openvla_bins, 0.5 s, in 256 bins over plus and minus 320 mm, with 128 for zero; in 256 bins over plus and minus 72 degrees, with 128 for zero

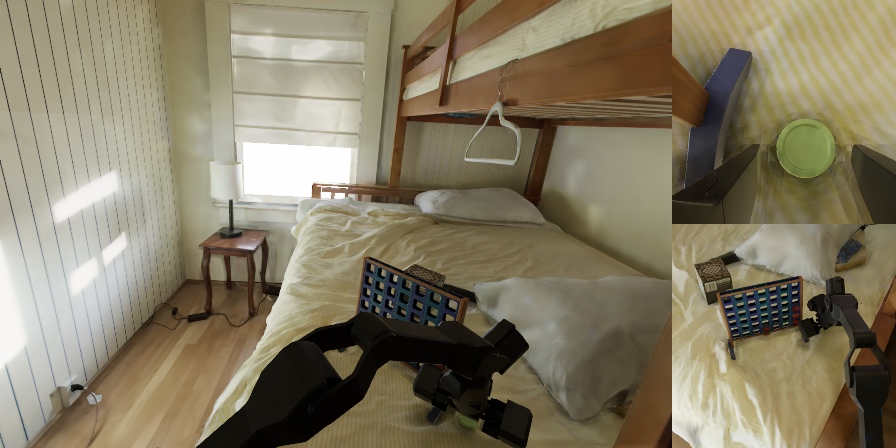R 248 364 611, 24 74 63, 81 21 -55, 46. Camera 536, 6 -95 -31

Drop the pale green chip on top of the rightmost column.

129 131 130 128 128 128 96
